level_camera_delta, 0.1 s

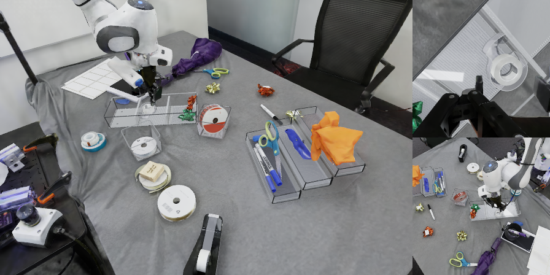R -248 530 815, -17 98 14, -70 -22 68, 62. Camera 602, -4 67 74, 100 6 0

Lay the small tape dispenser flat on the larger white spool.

R502523509501500498500
